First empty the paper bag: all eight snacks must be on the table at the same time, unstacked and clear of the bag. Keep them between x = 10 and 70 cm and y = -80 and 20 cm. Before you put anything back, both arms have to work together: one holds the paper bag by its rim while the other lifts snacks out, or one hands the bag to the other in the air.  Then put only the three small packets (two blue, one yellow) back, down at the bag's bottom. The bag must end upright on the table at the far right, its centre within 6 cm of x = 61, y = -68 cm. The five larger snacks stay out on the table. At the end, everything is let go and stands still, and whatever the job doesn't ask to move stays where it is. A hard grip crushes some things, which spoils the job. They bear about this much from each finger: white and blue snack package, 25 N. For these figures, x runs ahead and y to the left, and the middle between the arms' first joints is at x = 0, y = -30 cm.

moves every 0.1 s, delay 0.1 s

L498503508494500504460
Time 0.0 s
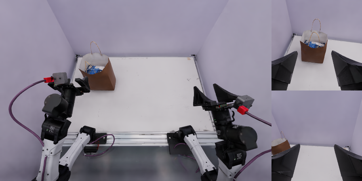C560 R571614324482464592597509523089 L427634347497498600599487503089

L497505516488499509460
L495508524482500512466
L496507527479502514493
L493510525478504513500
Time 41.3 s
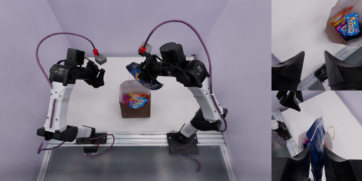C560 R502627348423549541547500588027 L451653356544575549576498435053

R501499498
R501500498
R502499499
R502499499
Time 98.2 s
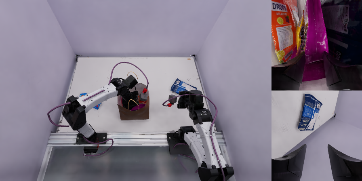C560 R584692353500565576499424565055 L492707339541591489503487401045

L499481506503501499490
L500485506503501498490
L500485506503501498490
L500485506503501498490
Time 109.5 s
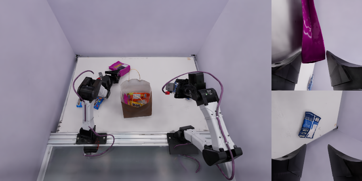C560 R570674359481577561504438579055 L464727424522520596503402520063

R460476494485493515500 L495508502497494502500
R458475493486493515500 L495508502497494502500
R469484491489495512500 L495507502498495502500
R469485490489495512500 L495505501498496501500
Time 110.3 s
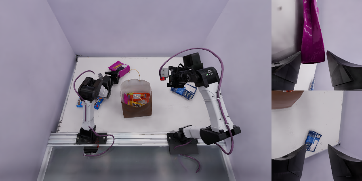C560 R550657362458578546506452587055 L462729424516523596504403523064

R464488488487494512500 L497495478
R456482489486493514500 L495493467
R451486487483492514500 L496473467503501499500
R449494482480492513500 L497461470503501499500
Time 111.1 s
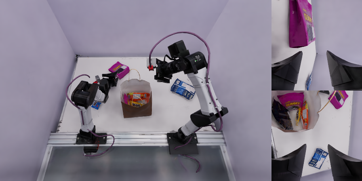C560 R527652361440576523502472596055 L460718413516521597503402521064

R472507477483496506500 L499470489497501501500
R476507480485496506500 L499477490496501501500
R479505481486497505500 L500484491496501501500
R480503481488496505500 L500484492496501501500
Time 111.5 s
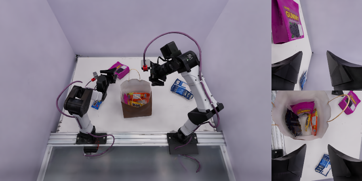C560 R520655356437576512500485599055 L460706411516520597503402520064

R481504483488496504500 L501479494
R484504485489497504500 L501478495
R487503487491497504500 L502478497
R488501486492497504500 L502479498
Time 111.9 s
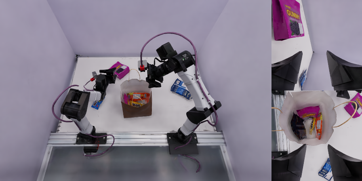C560 R515656354435576505498492600055 L459704409515524596503403523064

R488501487492497503500 L502478499
R488503487492497503500 L502476499
R488504489492497503500 L502475499
R490502490493498503500 L502477499
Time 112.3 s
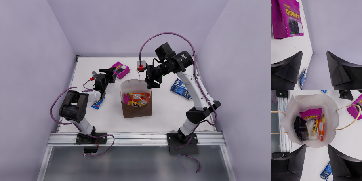C560 R514657352434575502497495600055 L459702409515525596504403525064

R491502491494498503500 L502480500503501500500
R492503492494498502500 L502483500
R493503492495498502500 L502485500
R494503492495498501500 L502484500503501499500
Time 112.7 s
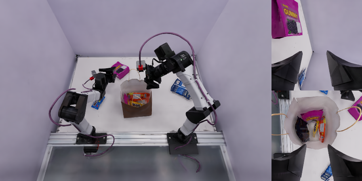C560 R513656352433574501497496600055 L459700409515525596504403525064

R494503492495498501500 L502484500503501499500
R495502493496498501500 L502484500503501499500
R497502495497498501500 L502488500
R500502497 L501495500
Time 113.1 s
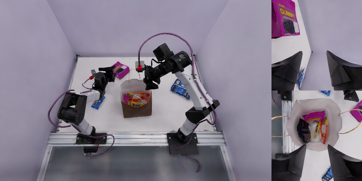C560 R511657351432573498496499600055 L459697409515523596503403523064

R501501498
L500504500
L500504500
L500503500
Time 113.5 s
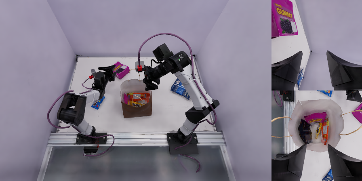C560 R511657350432573496495501600055 L459695409516522596503402522064

L500503500
L500503500
L500503500
L500502500
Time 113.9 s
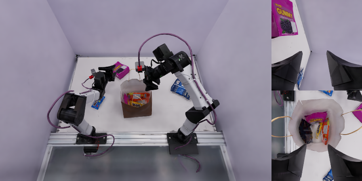C560 R511657350432573496495501600055 L459696409516522596503402522064

L500502500
L500503500
R496514502501500493500 L500502500
R491528502501499486500 L500502500
R490531502502499484500 L500502500
R487539502501501482500 L500502500
R489543503501506481500 L500502500
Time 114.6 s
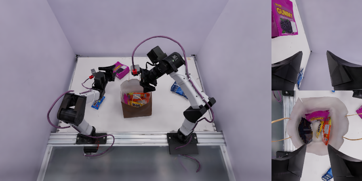C560 R508663349439579493491502600055 L460696409516522596503402522064

R492535505502507484500 L499502500
R490526505500514492500 L500502500
R490517507500521500500 L500502500
R490511506498527506500 L500502500
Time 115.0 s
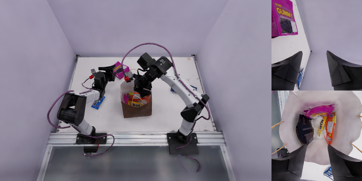C560 R505674348451587492495506600055 L460696409516522596503402522064

R488501504500529511500
R484492503502529515500
R481492503502529516500
R476499504501529517500
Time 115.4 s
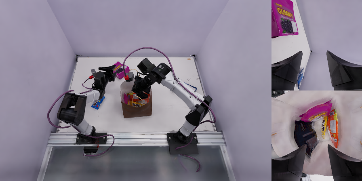C560 R504680347447585500519512598055 L460696409516523596503403522064

R473507506500529517500
R468513508499530518500
R464514510500530519500
R462511512501527518500
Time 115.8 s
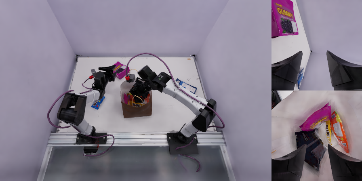C560 R499688345441580508540520590055 L460696409516523596503403522064

R463506513502522516500
R467500514504519514500
R475494514504514512500
R479499512504512509500
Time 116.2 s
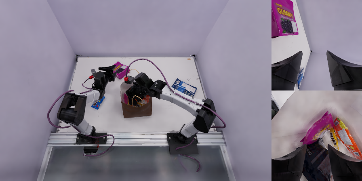C560 R491694345436574517552526581055 L460696409516523596503403522064

R483501511503510507500
R484505509502509506500
R485506507502508504500
R486506507502507504500
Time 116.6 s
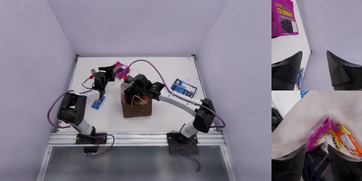C560 R487695346433571521555529578055 L460696409516523596503403522064

R487505506502507504500
R488505506502507504500
R488505506502507504500
R490502506503506503500
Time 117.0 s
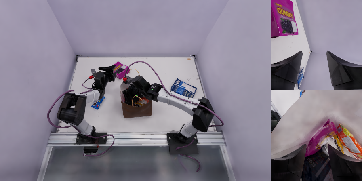C560 R485698346433571522557531576055 L460696409516522596503403522064

R491500506503505503500
R493499506503504503500
R494498506503504502500
R495499506503504502500
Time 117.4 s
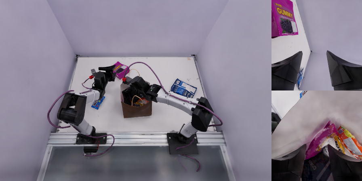C560 R484698347432570523558531575055 L460696409516522596503403522064

R496499505502504502500
R496499505502503502500
R497499503502502501500
R498499502
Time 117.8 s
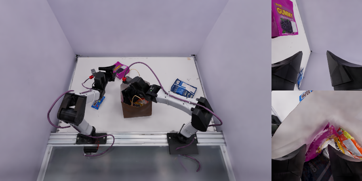C560 R483698348432569526559531574055 L460696409516522596503403522064

hold
hold
hold
hold
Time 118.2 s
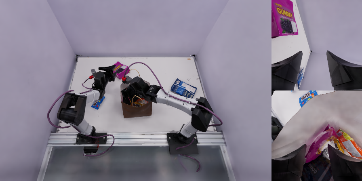C560 R482698348432568527560530574055 L460696409516522596503403522064

hold
R501508499
R501514499
R501514500
R499512501500501500471
R498509502500501501471
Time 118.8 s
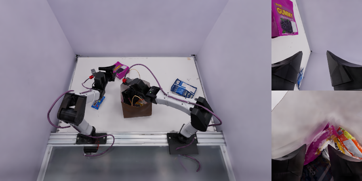C560 R483702348433569527560530574052 L460696409516522596503403522064

R500510501500502501479
R502514499499501499494
R503514498
R507512496497506496500
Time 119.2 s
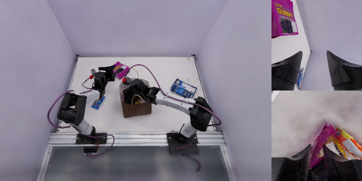C560 R482702349431566529561531573030 L460696409516522596503403522064

R510511494495512495500
R512510493495515495500
R512510493495512495500
R513510494496508495500
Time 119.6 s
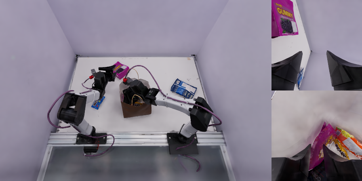C560 R481702349433566534566532567030 L460696409516522596503403522064

R512510494496504494471
R512510494497502494471
R511509493497501494475
R511509493498501494476
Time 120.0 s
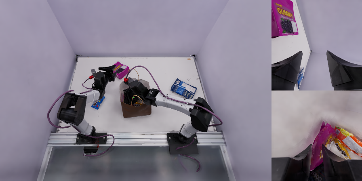C560 R482702349435566536569533564025 L460696409516522596503403522064

R510509493498500494476
R510509493498500495476
R508509494498499495490
R507508495498499496490
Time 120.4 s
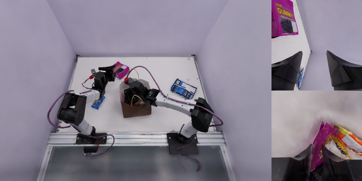C560 R483702349436567537571533563024 L460696409516522596503403522064

R505508496498499497490
R504508496498499497490
R504507496498499497490
R503507496498499497490
R503507496498499497490
R503507497498499497490
R503507497498499497490
R503507497498499498490
R503507497498499497490
R503507497498499497490
R503506498499499497490
R503507498499499497490
R503506498
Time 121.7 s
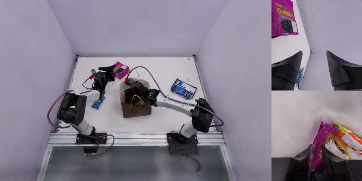C560 R483702348437568537571532562023 L460696409516522596503403522064

R503507498
R503507498
R504498499499501496490
R506489501499504494490
R506480503499506492490
R505472506500507492490
R501459512503509494490
R498448517506511496490
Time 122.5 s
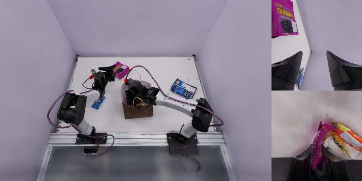C560 R487702345447577534576526559020 L460696409516522596503403522064

R494435522509512499490
R489424526511514502490
R485432526512512508490
R485430524513512508490
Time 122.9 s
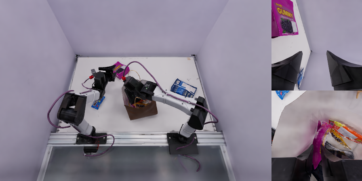C560 R491694345462585535582514555018 L460696409516522596503403522064

R485429522514513508490
R482434522514512510490
R482426522516510512490
R485420521517509513490
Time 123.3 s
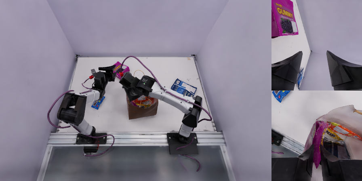C560 R491684345470587539585506552015 L460696409516522596503403522064

R484427522516508514490
R484418522519504517490
R488414519520501517490
R488424519518500517490
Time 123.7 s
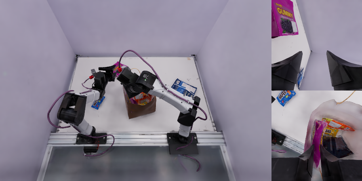C560 R491671346472585545586502551014 L460696409516522596503403522064

R490421516521498519490
R496424513523497519490
R499412511528497522490
R494416514526499525490
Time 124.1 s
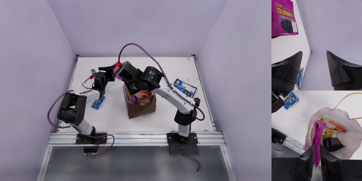C560 R492660346468580550583498556014 L460696409516522596503403522064

R493427515522501525490
R496416515525502529490
R493422516523503529490
R491427516521503528490
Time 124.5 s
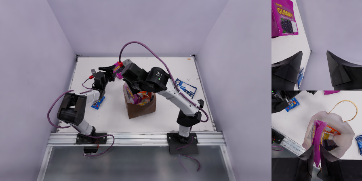C560 R494653345464575556580494560014 L460696409516522596503403522064

R494417514524502530490
R492425515521503528490
R496412513526501531490
R495417512523502531490
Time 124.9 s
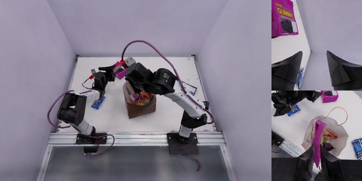C560 R495646345459568561578492562014 L460696409516522596503403522064

R495423513520503530490
R498411512523502533490
R495420513521503530490
R494425513519503529490
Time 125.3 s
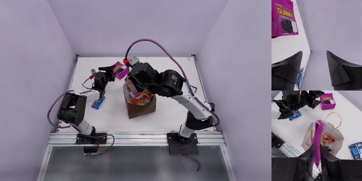C560 R497640344453560565576491564014 L460696409516522596503403522064

R499412510523502532490
R498417510521503531490
R498421510519503531490
R498425510516504530490
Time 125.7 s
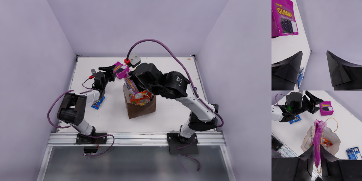C560 R497635344449553568575488565014 L460696409516522596503403522064

R497433512513505528490
R496437512512505527490
R496438511512505527490
R495439510511504527490
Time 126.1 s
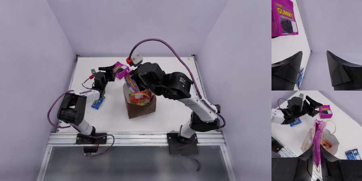C560 R497632344448550570575488565014 L460696409516522596503403522064

R495442509510503525490
R493450508508502522490
R490464507506501517490
R486480507504500512490
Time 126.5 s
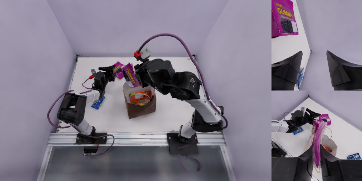C560 R499621345444537574578495562014 L460696409516522596503403522064

R485490506502500508490
R486494505502500506490
R489496503501499504490
R490499503
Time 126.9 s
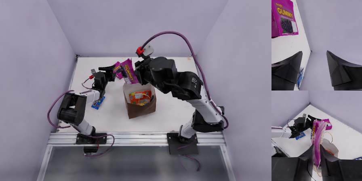C560 R498617346442531575579498562014 L460696409516522596503403522064

R494500501
R495501500
R496504500
R497505499
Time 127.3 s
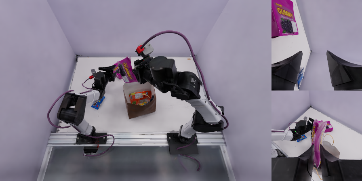C560 R497616347441529576579500562014 L460696409516522596503403522064

R497505499
R497505499
R498504500
R499503500
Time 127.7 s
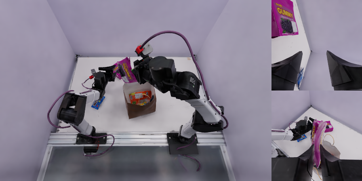C560 R496616347441529575578500562014 L460696409516522596503403522064

R500502499
hold
R502500500
R502500500
R502500499
hold
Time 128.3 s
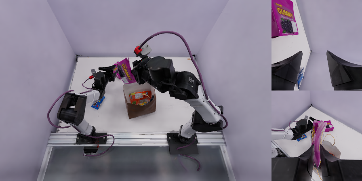C560 R495617346440530574578500563014 L460696409516522596503403522064

hold
R501498500
R501498500
R501498500
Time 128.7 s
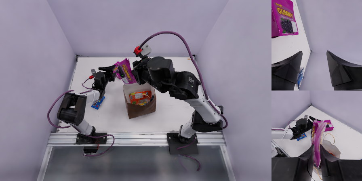C560 R496618346441531574578499563014 L460696409516522596503403522064

R501498500
R501497500
R515498502499502504490
R531498503498503507490
R545498504497504509490
R540491500498503511490
R538484498499502515490
R534487499498501515490
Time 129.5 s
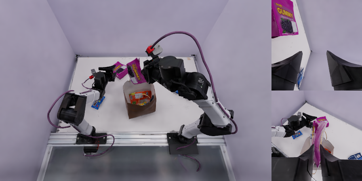C560 R508619349445532577582502558014 L460696409516522596503403522064

R535497502496501513490
R526499502497501511490
R525497499497500512490
R526497499497499513490
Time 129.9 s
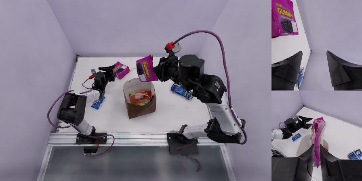C560 R521618351447529580584510553014 L460696409516522596503403522064

R532497501496499514490
R525497501497499512490
R521497501497498514490
R518501505497496515490
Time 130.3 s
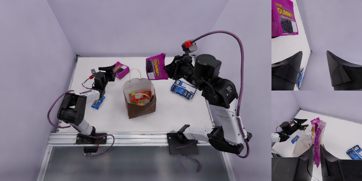C560 R534619353450527582587519546014 L460696409516522596503403522064

R523506513495497517490
R515504510497497514490
R504502512498495516490
R496503516499493517490
